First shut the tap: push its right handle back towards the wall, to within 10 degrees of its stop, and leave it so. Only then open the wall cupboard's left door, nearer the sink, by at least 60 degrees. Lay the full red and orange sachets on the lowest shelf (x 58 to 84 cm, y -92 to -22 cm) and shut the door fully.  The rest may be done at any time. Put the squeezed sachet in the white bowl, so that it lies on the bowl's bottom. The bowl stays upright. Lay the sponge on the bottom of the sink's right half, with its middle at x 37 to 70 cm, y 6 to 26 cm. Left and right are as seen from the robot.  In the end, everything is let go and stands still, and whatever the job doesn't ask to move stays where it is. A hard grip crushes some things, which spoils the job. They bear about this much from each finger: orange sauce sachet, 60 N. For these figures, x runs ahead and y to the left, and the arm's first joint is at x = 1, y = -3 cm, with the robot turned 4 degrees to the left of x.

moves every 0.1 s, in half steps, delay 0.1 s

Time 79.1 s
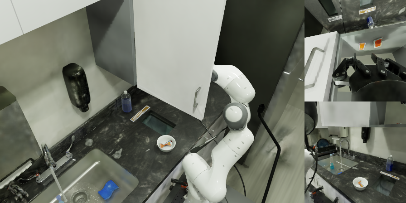C544 R522709589452571552423495436063e601721460

R620450355480504509500
R618456351480504511500
R617460346481506513500
R616460342483506515500
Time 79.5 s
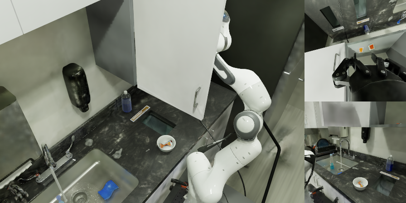C544 R542700570453575548420488441063e610718446

R615464336485506516500e573528389
R614464332487506516500e567532386
R611468327487508514500
R607470324490510512500
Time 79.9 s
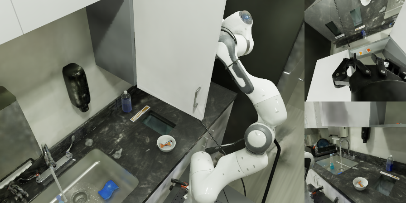C544 R560694549453576545417480447063e619720430

R600474319492512513500
R597478314494514511500
R591482309496516511500
R586486304498518510500
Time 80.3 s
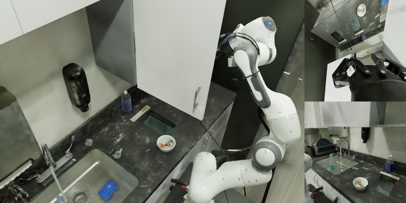C544 R576690525454576546414475456063e624724413

R575490298499520508500
R566494294501522506500e509568359
R546500291503524505500e496570355
R532506288504528503500
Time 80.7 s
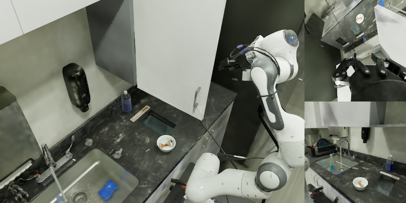C544 R587687499459576551410472467063e625731395

R502514289504530499500
R477520291505532495500
R442530305508534489500
R417538318508536487500
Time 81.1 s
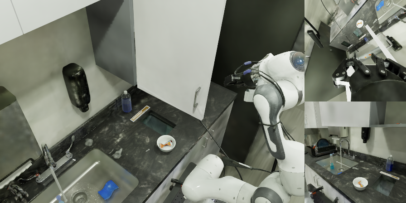C544 R587686470469575558405475482063e620738376

R390552344509538483500
R374560365509540481500
R362572400510540479500
R353578425512540480500
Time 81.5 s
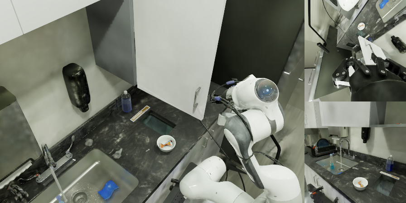C544 R568691450487575565401484499063e610743361

R352584465514538480500
R352584498518536481500
R367588539519534483500
R378588569519532483500
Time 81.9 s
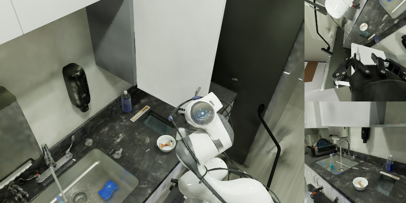C544 R544704446509573568402496518063e597744352

R401588600519530487500
R417586619516526489500
R449572625516522491500
R471558625516516493500
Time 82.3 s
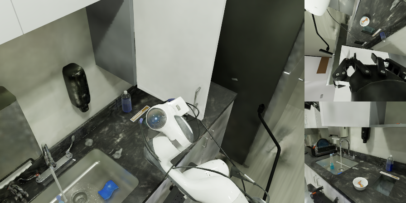C544 R528718463525567570406501533063e585740349

R493534608516512493500
R506516592517506495500
R510500569517500495500
R513488553517496495500
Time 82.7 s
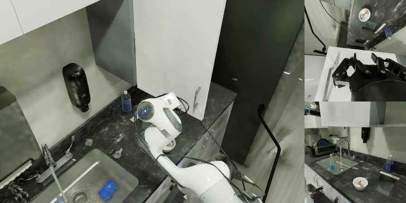C544 R526728482531564570408502539063e577734351

R517480540517492497500
R521476532517488497500
R525476531515484497500
R529478530511480496500
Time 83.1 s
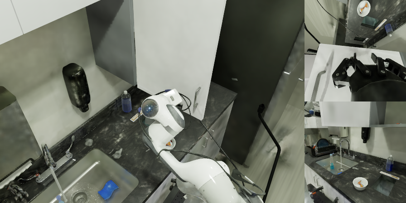C544 R529728490529562573407500537063e577732353

R538478539509476494500
R540480546509474494500e535512500
R546480561507470493500e537504509
R548480572505466493500
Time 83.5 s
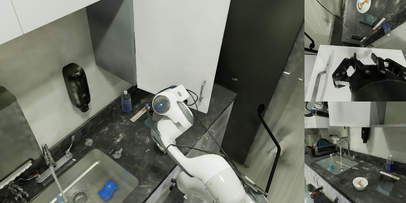C544 R534728498521562576404498528063e581731354

R546480592505458493500
R540480607505450493500
R527482619505444493500
R516482627505442493500
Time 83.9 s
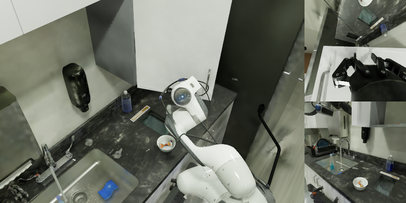C544 R541728512505562578400497509063e587727360

R499480632505440493500
R486474636507440493500
R471468639509440494500
R460464641509440494500
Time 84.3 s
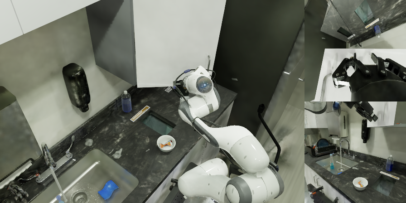C544 R544730531483562577402497481063e598719375

R444462640509442496500
R432460638509442497500
R422458628509444497500
R415456621511446498500
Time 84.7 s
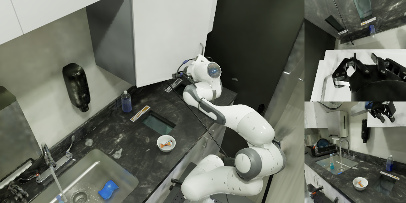C544 R539731551463562569411497455063e606713399

R414454602511450498500
R415452588510454500500
R427454566510462500500
R439454548508468501500
